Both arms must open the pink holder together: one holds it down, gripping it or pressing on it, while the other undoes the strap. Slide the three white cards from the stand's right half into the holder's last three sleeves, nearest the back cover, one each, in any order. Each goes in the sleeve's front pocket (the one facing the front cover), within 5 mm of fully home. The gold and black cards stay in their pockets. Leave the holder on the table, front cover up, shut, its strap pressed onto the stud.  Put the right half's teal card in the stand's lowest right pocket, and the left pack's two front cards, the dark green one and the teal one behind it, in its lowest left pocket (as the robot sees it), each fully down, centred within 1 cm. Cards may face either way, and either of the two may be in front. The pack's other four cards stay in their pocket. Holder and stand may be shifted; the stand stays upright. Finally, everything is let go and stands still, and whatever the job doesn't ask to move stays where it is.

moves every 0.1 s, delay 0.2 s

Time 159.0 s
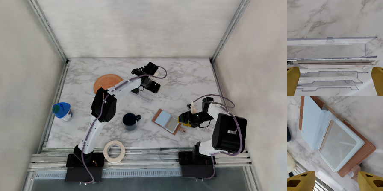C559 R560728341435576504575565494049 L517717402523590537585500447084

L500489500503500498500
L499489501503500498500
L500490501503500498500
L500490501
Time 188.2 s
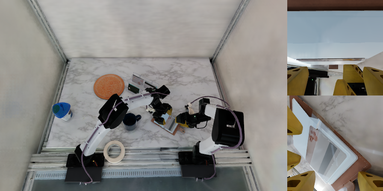C559 R558735343434575505575566494049 L543733348553578468554498584063

R502502498 L504513490498501503500
R501502498 L504514490498501503500
R501502498 L505515491498501503500
R502502498 L505515492
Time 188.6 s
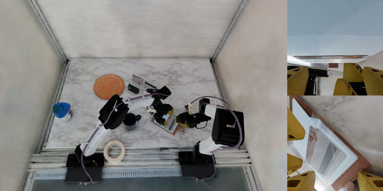C559 R558735343434575505575566494049 L545733346554578468554498584063

R501502498 L506516493
R501502498 L505516495
R502502498 L503517496
R501502498 L502518498
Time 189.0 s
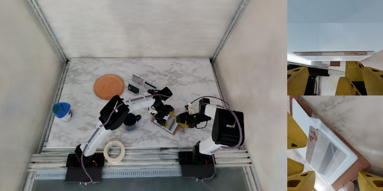C559 R558735343434575505575566494049 L546732345554578467554498584063

R501502498 L501519498499500503500
R501502498 L501519498499500503500
R501502498 L501520497499500503500
R502502498 L500520497499500503500
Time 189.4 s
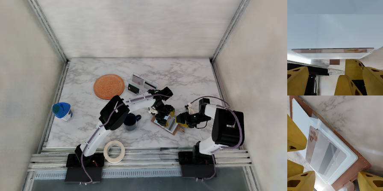C559 R558735343434575505575566494049 L547732345554578467554498584063

R502502498 L499518498499500503500
R501502498 L498512499
R501502498 L498505501
R501502498 L498505501
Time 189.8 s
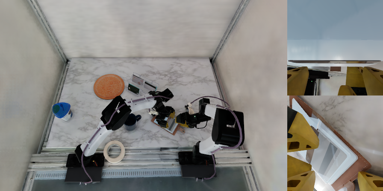C559 R558735343434575505575566494049 L547735344553578466554500584063

R501502498 L498505501
R502502498 L498505501
R502502498 L498505501
R501502498 L498505501
R501502498 L498504500
R502502498 L498504500
R502502498 L498504500
R501502498 L498504500
R501502498 L498504500
R501502498 L496499502
R501502498 L493493503
R502502498 L491493504
R502502498 L490492504
R501502498 L488492505
R501502498 L485491506
R501502498 L485491507
R502502498 L485491506
R502502498 L486492505
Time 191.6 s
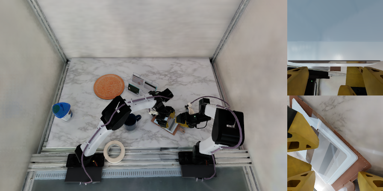C559 R558735343434575505575566494049 L547735344553578466554499584063

R501502498 L487492503
R501502498 L487492502
R501502498 L487492502
R501502498 L487492501
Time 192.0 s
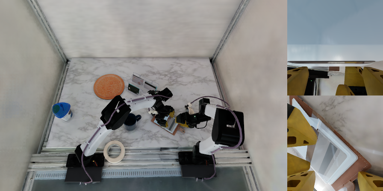C559 R558735343434575505575566494049 L546735345554577466554499584063

R502502498 L489493501
R502502498 L492493499
R501502498 L497492498
R501502498 L500493497
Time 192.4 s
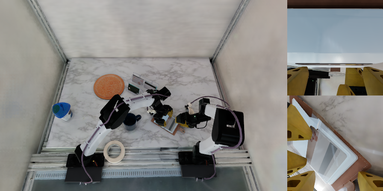C559 R558735343434575505575566494049 L543735346552578466555500584063

R502502498 L502493498
R502502498 L504493498
R502502498 L505494499
R501502498 L505494499
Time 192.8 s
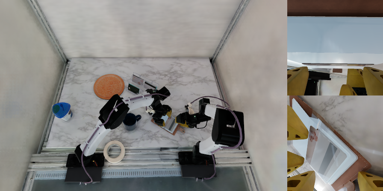C559 R558735343434575505575566494049 L542735346551579466554501584063

R501502498 L506495499
R502502498 L505494499
R502502498 L505495500
R501502498 L505495500
R501502498 L504496500
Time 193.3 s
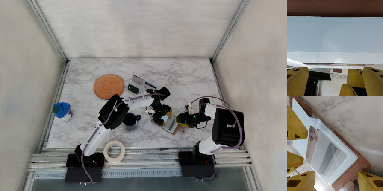C559 R558735343434575505575566494049 L542734346551579466554501584063

R502502498 L504497501
R502502498 L504498501
R501502498 L504498501
R501502498 L503498500
R502502498 L503498500
R501502498 L503498500
R501502498 L503499500500500499528
R501502498 L504499501500500499528
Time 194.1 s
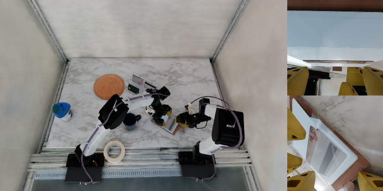C559 R558735343434575505575566494049 L542734346551579466554501584063

R502502498 L503499501500500499515
R502502498 L504499501
R501503498 L503500501
R501502498 L503500501
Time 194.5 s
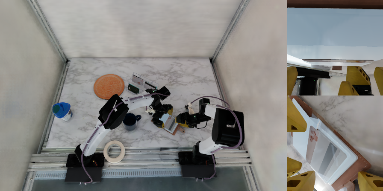C559 R558735343434575505575566494049 L542734346552579466554501584090

R502502498 L503502501
R502502498 L503504501
R501502498 L503507501
R501502498 L502509501
R502502498 L501510500
R502502498 L500510499
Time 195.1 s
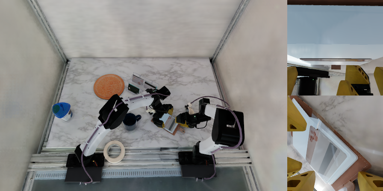C559 R558735343434575505575566494049 L543733346553578467554500584090

R502502498 L499510499
R501502498 L499510498
R501502498 L499511498
R502502498 L498511498
